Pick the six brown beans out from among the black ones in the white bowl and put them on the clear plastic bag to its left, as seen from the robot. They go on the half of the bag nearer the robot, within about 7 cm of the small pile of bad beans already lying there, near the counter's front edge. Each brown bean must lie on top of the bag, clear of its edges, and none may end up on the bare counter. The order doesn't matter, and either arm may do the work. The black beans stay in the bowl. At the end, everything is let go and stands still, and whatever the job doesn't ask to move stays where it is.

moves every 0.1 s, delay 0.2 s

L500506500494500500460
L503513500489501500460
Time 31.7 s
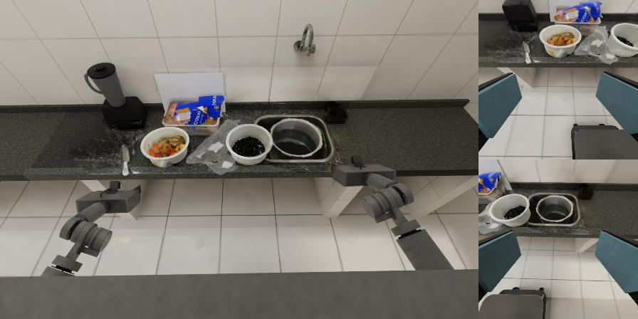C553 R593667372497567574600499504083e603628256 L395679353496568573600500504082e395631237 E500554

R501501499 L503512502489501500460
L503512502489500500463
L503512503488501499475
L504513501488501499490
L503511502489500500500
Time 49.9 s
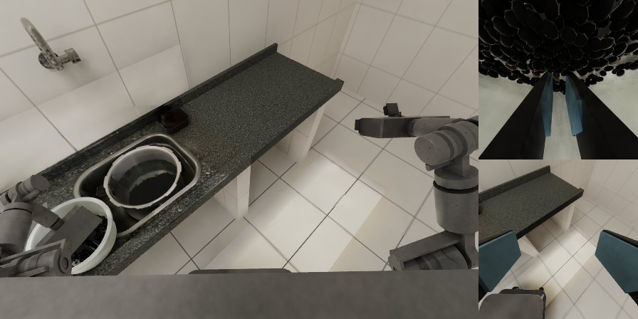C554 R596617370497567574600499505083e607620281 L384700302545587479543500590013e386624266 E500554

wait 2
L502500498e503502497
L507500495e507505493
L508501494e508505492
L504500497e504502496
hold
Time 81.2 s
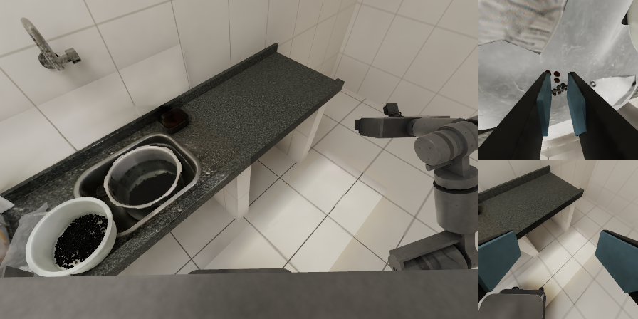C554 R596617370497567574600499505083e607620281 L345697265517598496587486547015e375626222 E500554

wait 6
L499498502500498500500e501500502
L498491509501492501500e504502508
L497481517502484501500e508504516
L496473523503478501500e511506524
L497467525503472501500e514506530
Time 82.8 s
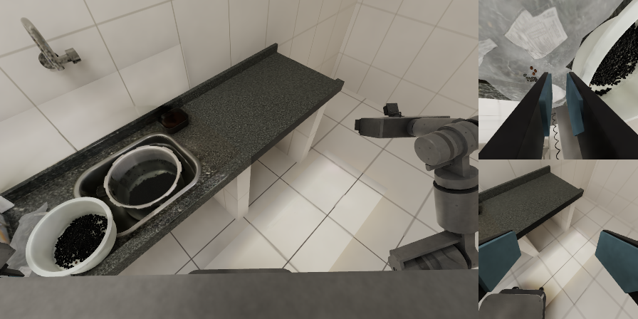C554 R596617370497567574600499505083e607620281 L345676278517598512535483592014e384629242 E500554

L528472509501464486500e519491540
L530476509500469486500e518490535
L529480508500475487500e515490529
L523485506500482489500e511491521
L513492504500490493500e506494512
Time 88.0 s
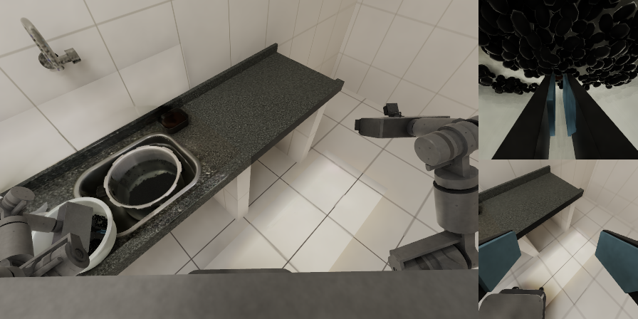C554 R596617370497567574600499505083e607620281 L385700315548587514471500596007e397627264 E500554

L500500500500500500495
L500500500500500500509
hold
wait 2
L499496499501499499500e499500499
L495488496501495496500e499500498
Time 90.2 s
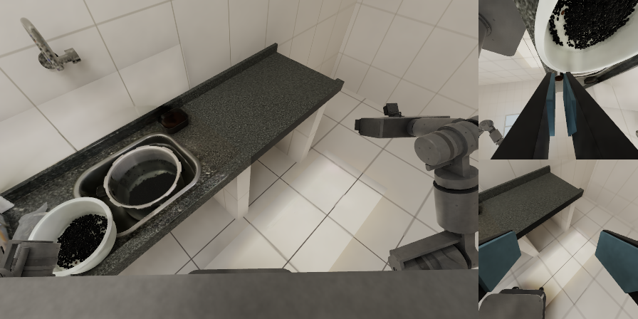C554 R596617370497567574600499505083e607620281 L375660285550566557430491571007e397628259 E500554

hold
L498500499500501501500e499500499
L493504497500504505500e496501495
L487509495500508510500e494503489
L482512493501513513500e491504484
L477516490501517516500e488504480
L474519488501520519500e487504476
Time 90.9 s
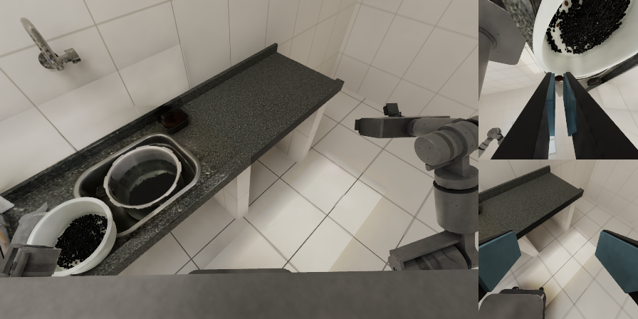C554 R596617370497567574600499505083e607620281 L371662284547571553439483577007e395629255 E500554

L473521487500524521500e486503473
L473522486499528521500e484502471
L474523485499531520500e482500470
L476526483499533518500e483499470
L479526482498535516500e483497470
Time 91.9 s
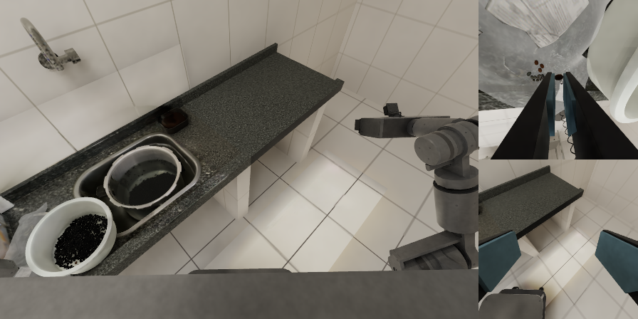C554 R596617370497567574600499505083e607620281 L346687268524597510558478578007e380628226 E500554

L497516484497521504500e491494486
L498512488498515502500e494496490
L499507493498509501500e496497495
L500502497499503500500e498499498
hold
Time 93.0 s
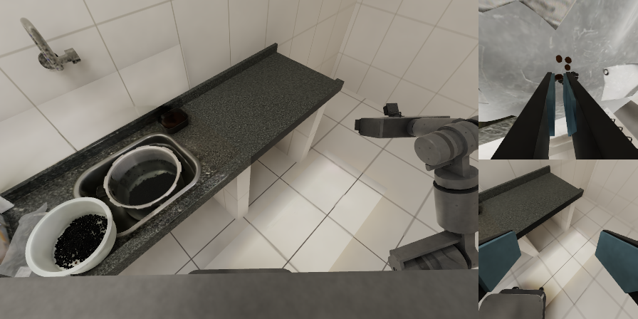C554 R596617370497567574600499505083e607620281 L344697260518598496587486547012e375625218 E500554

hold
hold
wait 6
L501495505500501501500e502501503
L501483518501502502500e503503513
L500467532503504504500e504505525
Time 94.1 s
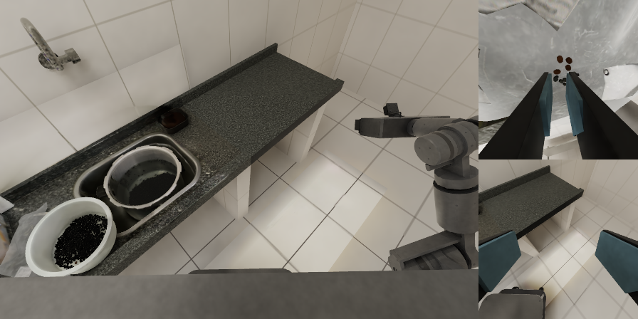C554 R596617370497567574600499505083e607620281 L344696260518598495587487547014e375626219 E500554

L500453540504504507500e505505535
L500445541504502508500e505503540
L500442535505500508500e505501542
L501446527506498508500e506499538
L501457519505497506500e504497531
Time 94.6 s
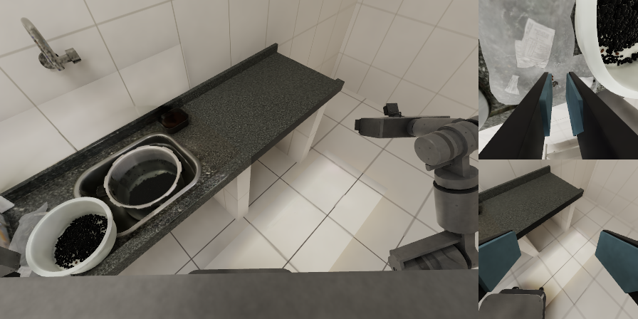C554 R596617370497567574600499505083e607620281 L343674277506600498591495542014e376627234 E500554

L501475510503498503500e502497519
L501490504e501499507
L501498502
hold
hold
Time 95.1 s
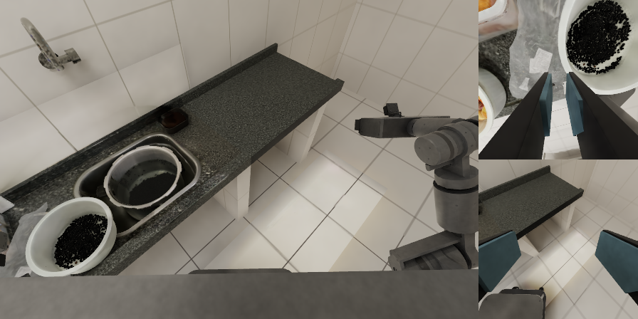C554 R596617370497567574600499505083e607620281 L344659283499600504589500545014e377627246 E500554

hold
L502502502499501500500e500499501
L506510509496505498500e499499504
L513520517493509496500e497498508
L520529520490513495500e497497510
L525536519488516495500e497497512
L527540514486516496500e497496514
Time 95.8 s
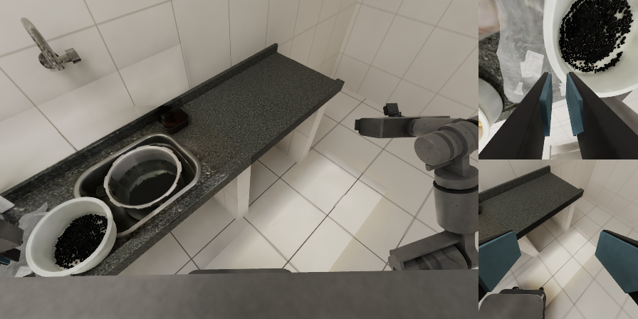C554 R596617370497567574600499505083e607620281 L348665288503600496593499536014e377626248 E500554

L526542506484516498500e497496515
L523539498484516500500e498496515
L518535493486514501500e499496514
L512529490487512502500e499496512
L506521489490509502500e499497510
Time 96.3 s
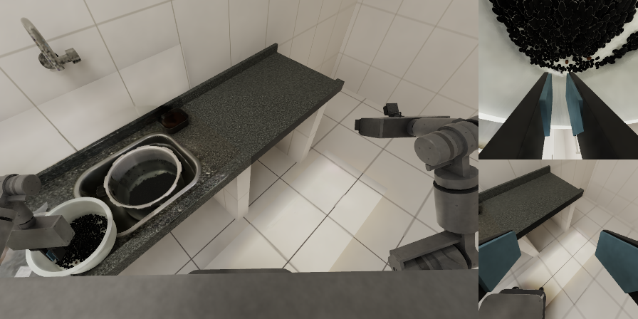C554 R596617370497567574600499505083e607620281 L362687293503595468600499507014e375624255 E500554

L503511493495505501500e500498505
L501503497e500499502
hold
hold
hold
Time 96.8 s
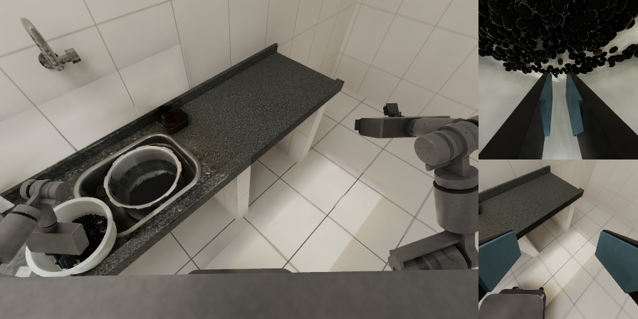C554 R596617370497567574600499505083e607620281 L364695289497590456600501496014e375623259 E500554

hold
L500503501498501500500e501498505
L502508501496501500500e504496513
L502510501494501500500e505495517
L501508500495501500500e504495515
L501503500e502498506
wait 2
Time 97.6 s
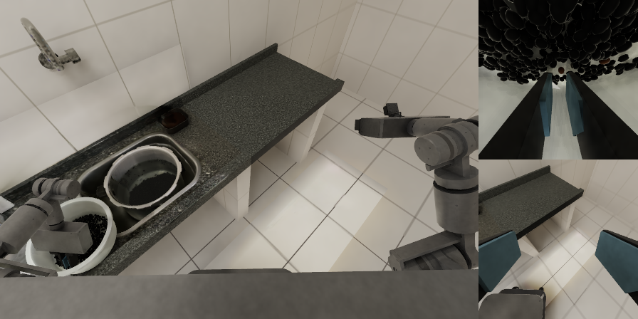C554 R596617370497567574600499505083e607620281 L364699290496587450600501494013e376621265 E500554

hold
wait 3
L500499500500500500527
L500499500500500500527
L500500500500500500513
hold
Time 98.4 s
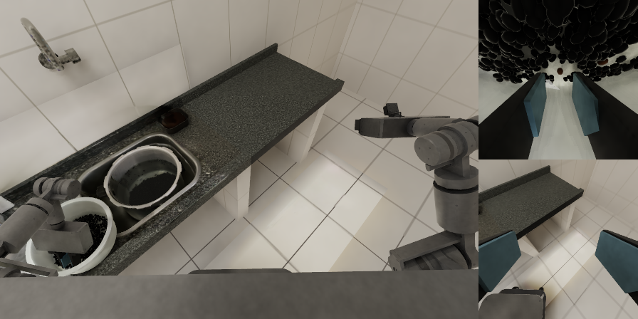C554 R596617370497567574600499505083e607620281 L365699290496587450600501494034e376621265 E500554

hold
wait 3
L498500500
L497500500
L497499500
hold
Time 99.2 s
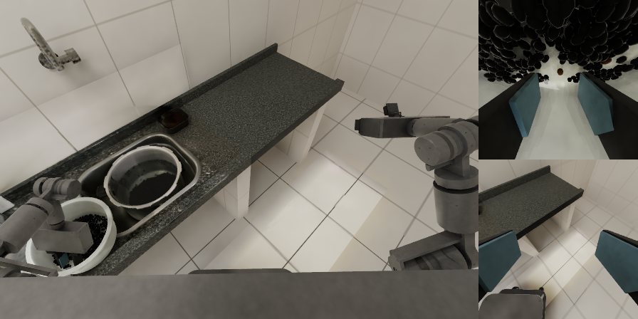C554 R596617370497567574600499505083e607620281 L365699290497587450600501494040e376621266 E500554

hold
L500494500
L500488500
L500492501
L500498501
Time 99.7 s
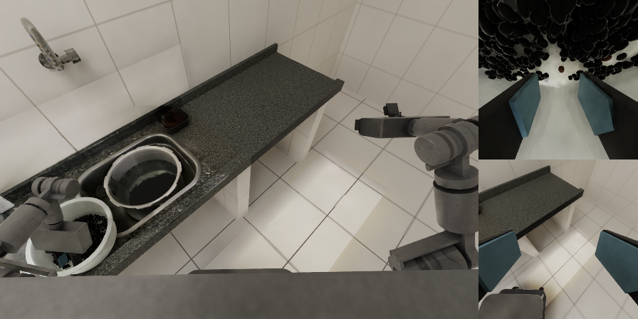C554 R596617370497567574600499505083e607620281 L364697290496587450600500493040e376621265 E500554

hold
hold
hold
L500501500500500500473
L501503500500500500473
L502503500500501500486
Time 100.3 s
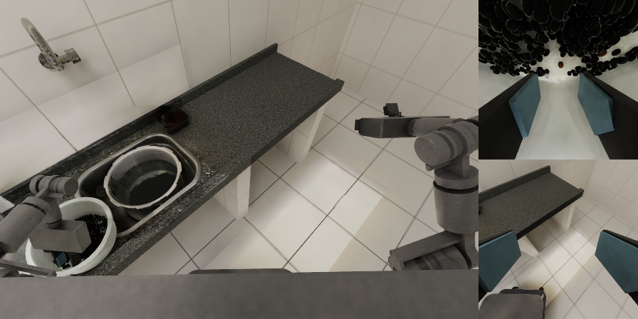C554 R596617370497567574600499505083e607620281 L364696290496587450600500493033e376621265 E500554

L502503500
L501502500
L501502500
L500503500
L500503500
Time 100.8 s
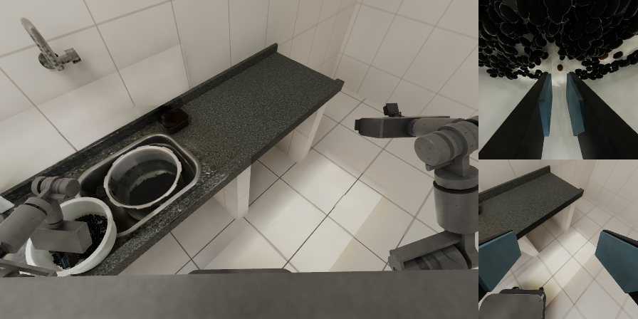C554 R596617370497567574600499505083e607620281 L365697290496587450600500493014e376621265 E500554

L500502500
L500502500
L500503500
L500503500
L500502501
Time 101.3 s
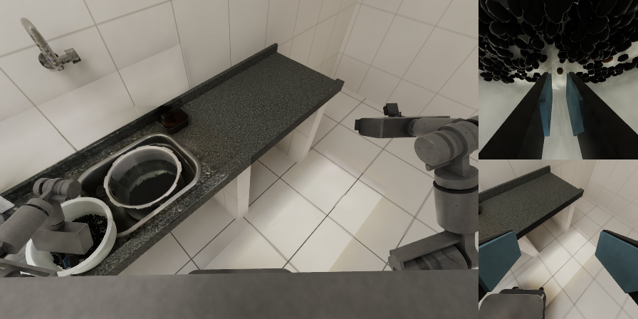C554 R596617370497567574600499505083e607620281 L365699290496587450600500493014e376621265 E500554

L500502501
L500502500
hold
hold
hold
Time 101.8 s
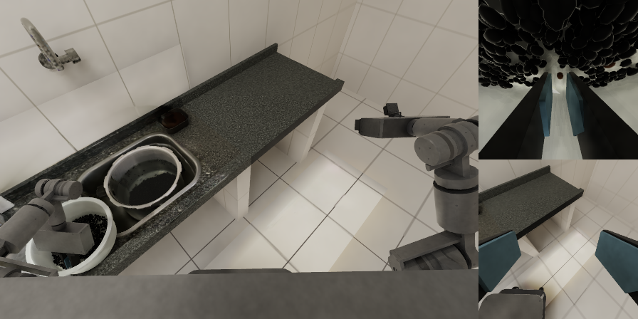C554 R596617370497567574600499505083e607620281 L365700290496587450600500493014e377621266 E500554

hold
L500500500500500500495
L500500500500500500495
L500499500500500500495
L500499500500500500495
L500500500500500500495
hold
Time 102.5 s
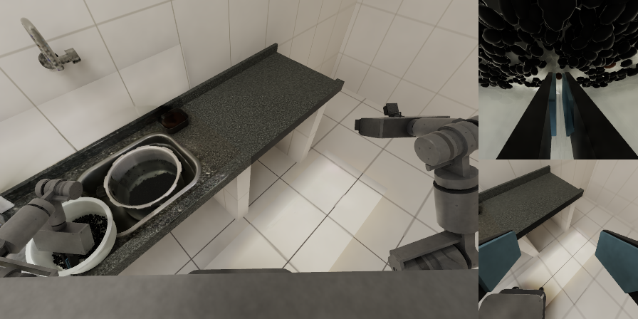C554 R596617370497567574600499505083e607620281 L365700290496587450600500493005e377621266 E500554

hold
L500500500500500500509
hold
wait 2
L500497502501499500500e499500499
L499490505503496499500e498501496
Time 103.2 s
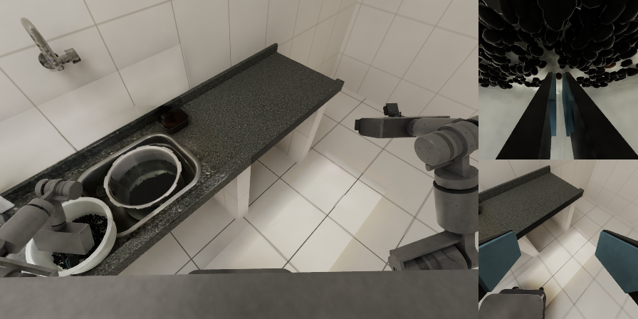C554 R596617370497567574600499505083e607620281 L365700290496587450600500493005e376621266 E500554

L496481508505493498500e498501493
L492472509508490498500e497502491
L487464508510487499500e496502488
L482459504511485499500e497502488
L478456498512483500500e498502488
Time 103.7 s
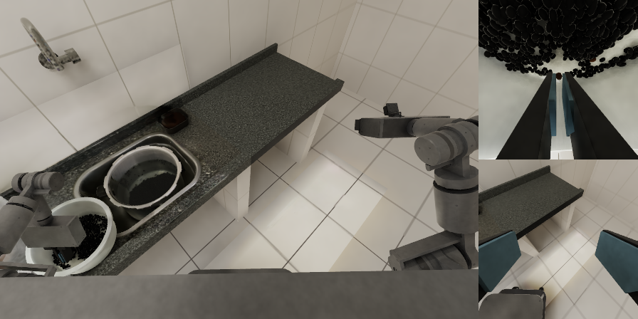C554 R596617370497567574600499505083e607620281 L362690294504591459600498505005e376622263 E500554

L476456491511482502500e498502487
L476457484510483503500e498502488
L479463480509484503500e499502489
L484470479508486503500e500502490
L488478482506489503500e501502492
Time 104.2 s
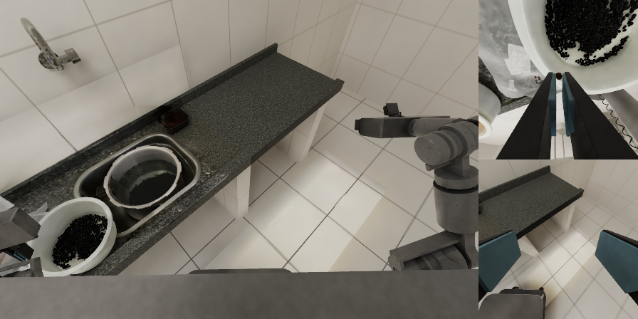C554 R596617370497567574600499505083e607620281 L351667288511597480593497536005e375623256 E500554

L494487489503494502500e500501496
L498495496e500500498
hold
hold
hold
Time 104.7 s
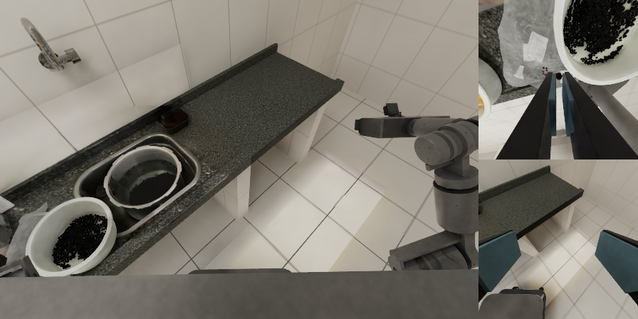C554 R596617370497567574600499505083e607620281 L346658282509599488588498548005e375624253 E500554

hold
L499505499e500501496
L497518496501501499500e499504486
L496533490501503497500e498506473
L495544483501503496500e497506463
L495551476501502496500e497505456
L495552468501500496500e497502453
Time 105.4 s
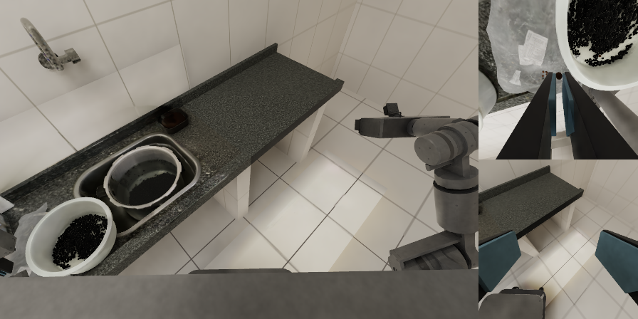C554 R596617370497567574600499505083e607620281 L345669280511599491589494545005e374625245 E500554

L494548463502498496500e498499455
L493540464502497497500e498496460
L495529469501497499500e498495469
L496517480e499496481
L499506491e499498494
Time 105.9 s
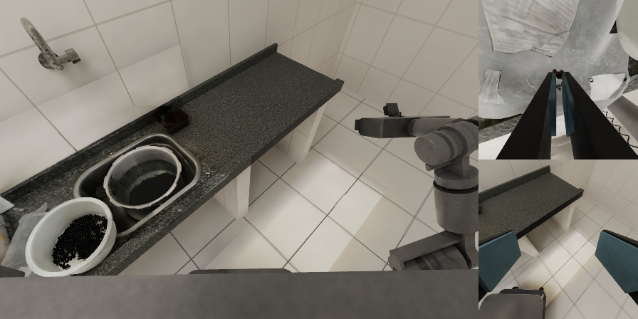C554 R596617370497567574600499505083e607620281 L342694264517598496588486546005e374626223 E500554

hold
hold
hold
hold
L500500500500499500514
L500500500500499500508
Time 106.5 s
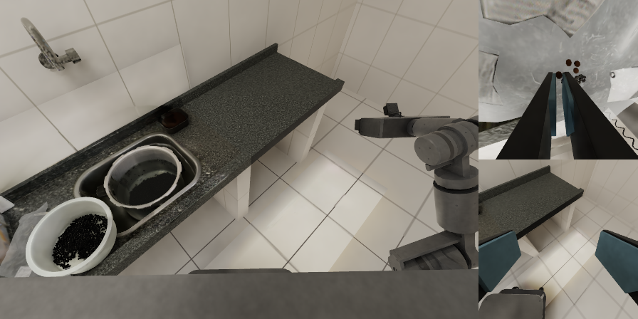C554 R596617370497567574600499505083e607620281 L341697260517598496587487547005e374625219 E500554

hold
hold
hold
hold
hold
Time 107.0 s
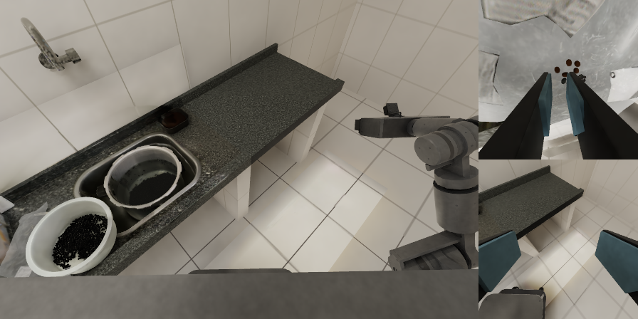C554 R596617370497567574600499505083e607620281 L341697260517598496587487547014e373625220 E500554

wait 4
L500495504e498500504
L501484516e497500513
L502470529500500501500e496501524
L502458537500500503500e496500533
L501450539501499504500e495499538
L500445536501497505500e495496540
L500445530501495506500e495494538
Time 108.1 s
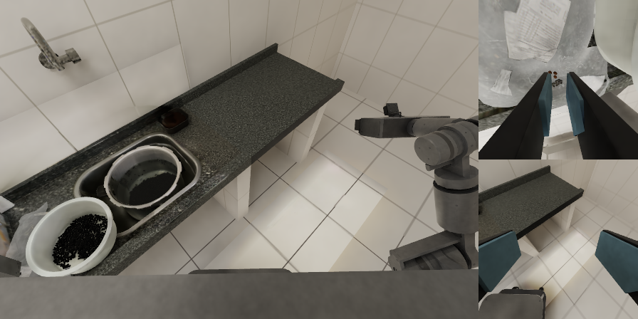C554 R596617370497567574600499505083e607620281 L342682272515599495587489548014e372625230 E500554

L500450522501495506500e496493534
L499461516502496505500e497493526
L500477509502498503500e498496515
L500491503e500498506
hold
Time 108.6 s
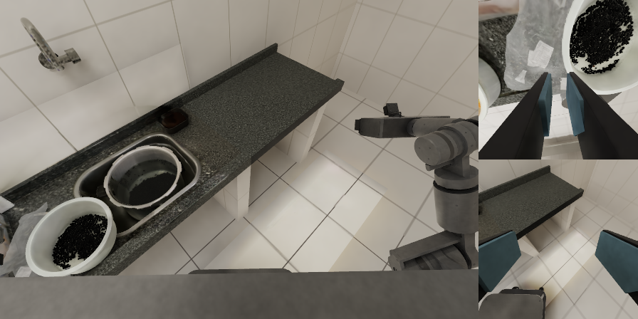C554 R596617370497567574600499505083e607620281 L342658283506600496583497555014e369623247 E500554

hold
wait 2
L502503502499500499500e501500502
L509513507497500497500e504501504
L517524512495500495500e507502507
L525533514492501493500e510503510
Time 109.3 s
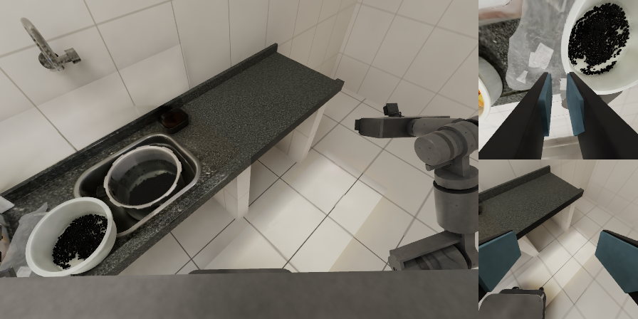C554 R596617370497567574600499505083e607620281 L343657285506600496583497555014e370622249 E500554

L533540514490502492500e512503513
L538543512489502493500e514503514
L540544508488503494500e515503514
L541542504488504495500e515502515
L537536501490503497500e515502513
